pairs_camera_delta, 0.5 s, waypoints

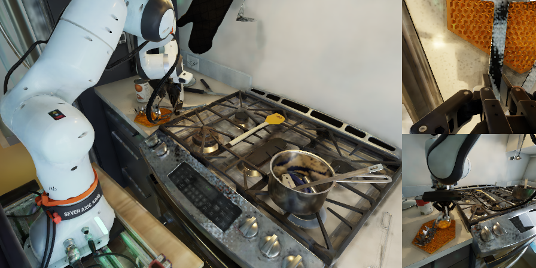R -120 -109 1211, 5 80 60, -46 -52 73, 16. Camera 629, -2 -81 -58

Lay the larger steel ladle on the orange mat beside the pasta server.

position x=-1 y=+2 z=+1 rotation rx=-0.6 ry=+0.0 rz=-0.2 grip=+11
